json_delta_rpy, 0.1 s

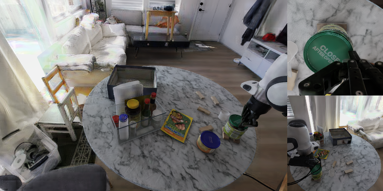R 392 -176 122, 1 0 -100, -50 87 -1, 2. Camera 370 452 604, 59 -51 -63, -62 -78 6

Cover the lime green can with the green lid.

{"arm": {"grip": 0.00}}
